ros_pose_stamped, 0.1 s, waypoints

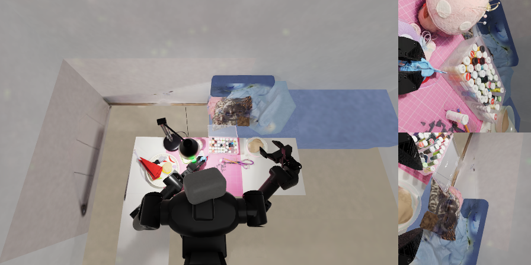R 385 -435 240, 76 33 -56, 40 -92 1, 92. L 334 -14 27, 61 -57 -56, -72 -69 -8, 10. Camera 80 8 1394, 32 0 -95, -2 -100 -1
right_pose: {position: {x: 0.3852, y: -0.4350, z: 0.2401}, orientation: {x: -0.865, y: -0.181, z: -0.458, w: 0.092}}
right_gripper: {position: 0.0924}
left_pose: {position: {x: 0.3345, y: -0.0141, z: 0.0275}, orientation: {x: 0.804, y: -0.362, z: 0.447, w: 0.151}}
left_gripper: {position: 0.0098}

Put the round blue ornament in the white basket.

left_pose: {position: {x: 0.3352, y: -0.0119, z: 0.0278}, orientation: {x: 0.806, y: -0.362, z: 0.444, w: 0.149}}
left_gripper: {position: 0.0000}
